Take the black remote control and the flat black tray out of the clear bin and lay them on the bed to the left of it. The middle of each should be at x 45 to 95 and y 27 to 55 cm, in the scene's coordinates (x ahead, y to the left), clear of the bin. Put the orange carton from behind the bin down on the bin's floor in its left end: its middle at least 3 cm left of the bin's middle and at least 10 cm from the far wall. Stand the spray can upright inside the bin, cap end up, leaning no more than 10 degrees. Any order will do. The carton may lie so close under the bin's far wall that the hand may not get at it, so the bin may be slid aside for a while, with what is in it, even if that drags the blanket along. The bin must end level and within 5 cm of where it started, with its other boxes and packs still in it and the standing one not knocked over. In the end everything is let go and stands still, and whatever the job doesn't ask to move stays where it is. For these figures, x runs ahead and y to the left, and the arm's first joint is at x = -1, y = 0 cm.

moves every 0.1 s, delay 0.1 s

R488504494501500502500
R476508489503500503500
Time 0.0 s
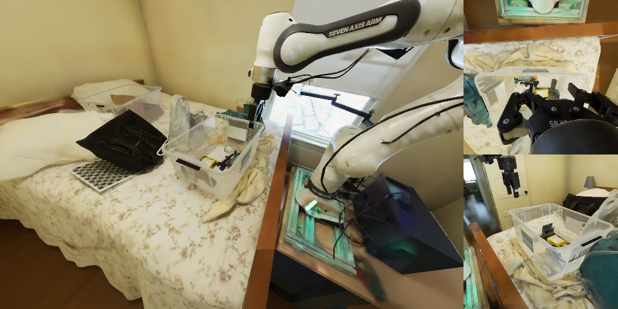C538 R529572396497600500457498410088e638492343

R454515478505500506495
R437522468507500508495
R425527461507501510492
R420529458508501511500
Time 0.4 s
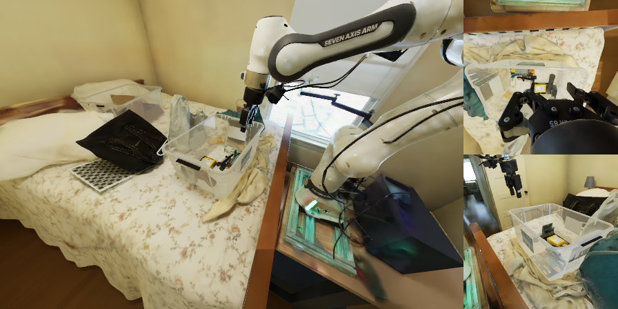C538 R518576391491599506458502409083e634490344

R418530459507501511492
R417529461507501511500
R416527464508501511493
R413525464509501511500
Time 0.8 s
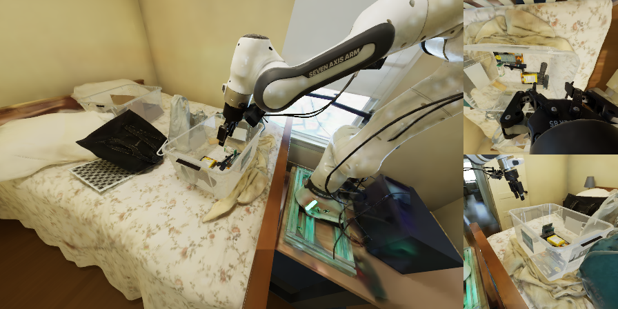C538 R498583379481597513458504409075e623488346

R417523467508501510493
R421522470507501509500
R436517479504502507500
R448512486502502506500
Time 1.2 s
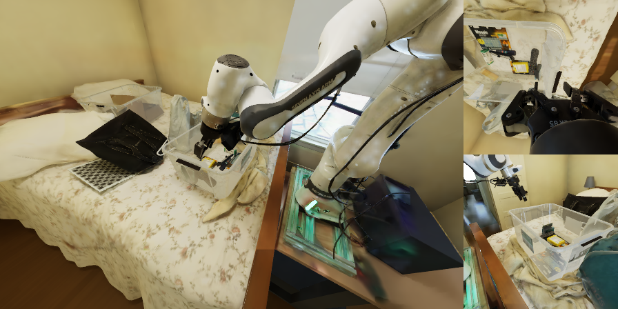C538 R477591367471593523458509410068e606487350

R465505494500502504500
R477500499500501503500
R486496501
R490495502
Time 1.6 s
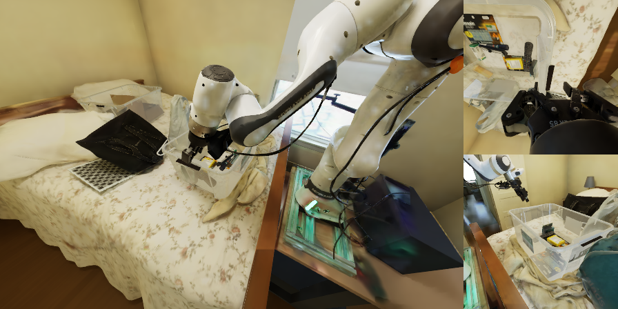C538 R467595363469592524458509410068e595488354

R492495502
R493495501
R494497501
R496498501
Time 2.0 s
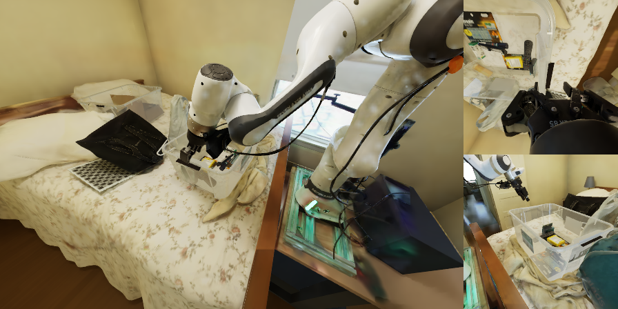C538 R465594363467591525457509410068e594488355

R497500500
hold
hold
hold
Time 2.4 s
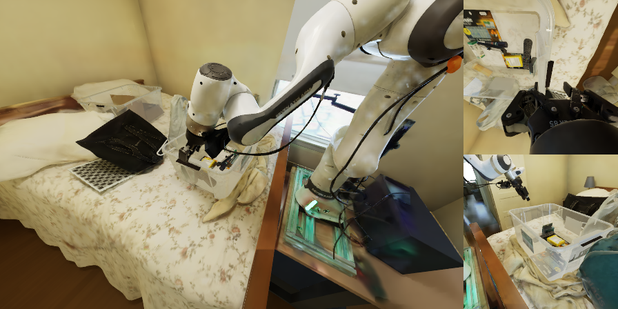C538 R464594364467591525457509410068e594488355

hold
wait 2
R497510503500500500494
R494519507500501500494
R490530510500501500491
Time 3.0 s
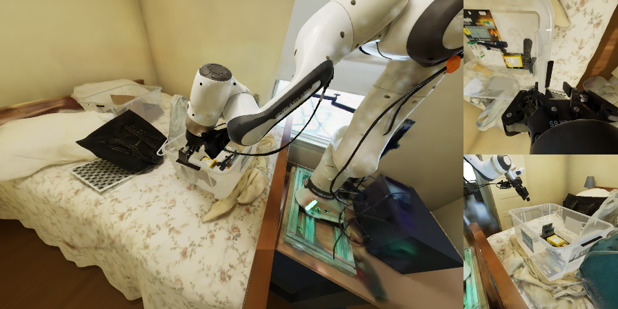C538 R464595364467591525457509410064e592489355

R487537511
R486536511499501500493
R486532509
R489523507
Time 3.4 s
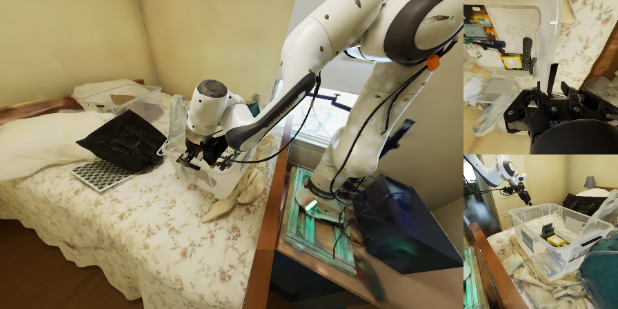C538 R462604367467591526456509411056e586491359

R491516505
R494508503500500500460
R496503502500500500460
R498500501500500500460
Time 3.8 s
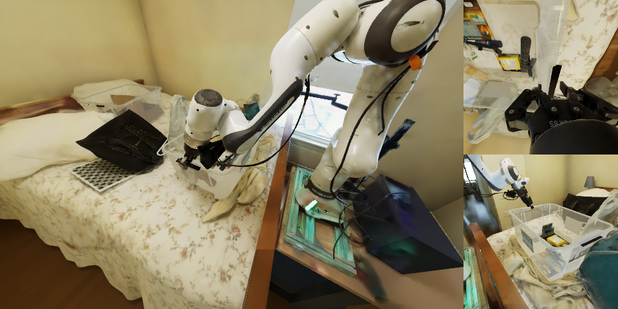C538 R459609368467591525456509411047e581493362

R499499501500500500460
R500500501500500500467
R500500501500500500474
R500500501500500500474
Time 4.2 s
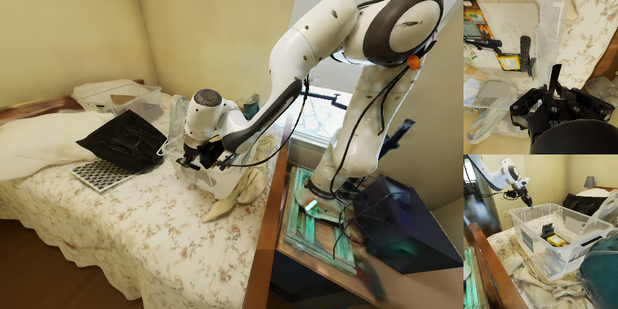C538 R459609368467591525456509411027e581493362

R500500501500500500474
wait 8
R501493503
R503487505499500501490
R504480508498500501490
R505473510497500501490
R505470511498500502490
R505468512
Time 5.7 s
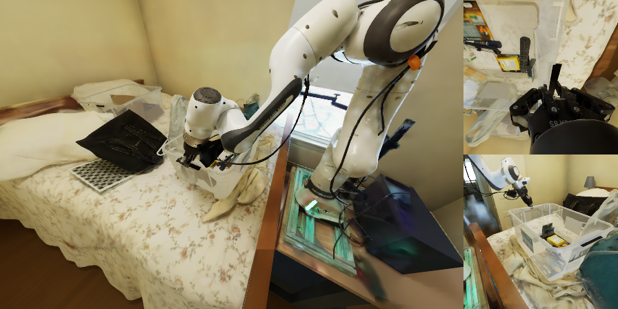C538 R459609368468592523456507411027e581493362

R496471513500502503490
R487474513501503503490
R479477514501504502490
R471479513501505502490
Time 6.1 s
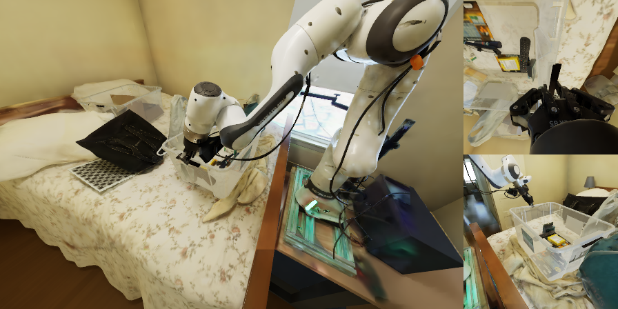C538 R458606370467592522454505411027e582492362

R465481511501506501490
R461483509501507501490
R458485501502506501490
R456485493502506501490
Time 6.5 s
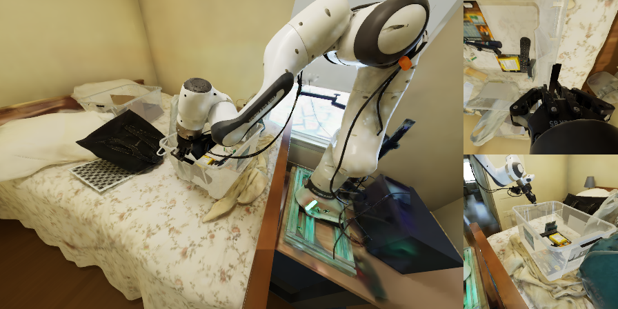C538 R452605373468592523450504413027e578494364

R456485479502504501490
R456482467501503502490
R456482456501501503490
R457483451501500503490
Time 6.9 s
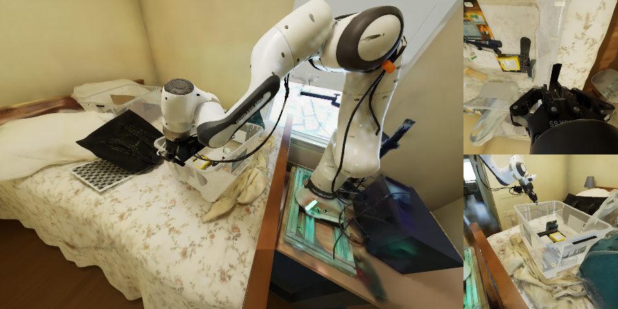C538 R444606371471592525446506416027e570498366

R458484447
R458485445
R459485443
R460486441
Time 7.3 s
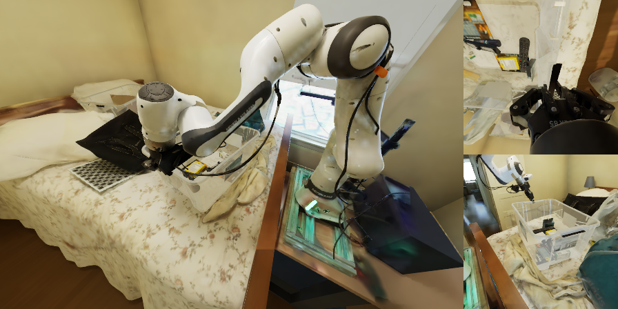C538 R436605357470592526445506417027e563503363

R461486440501498502490
R462486439
R463486440
R463485441
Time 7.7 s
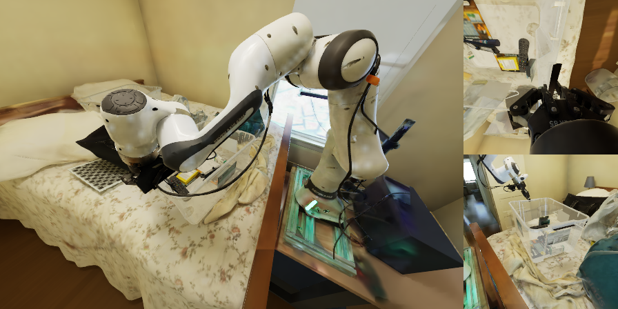C538 R427606339470592526446506416027e555509357

R466486444
R468488448500499501490
R472490455
R474491461
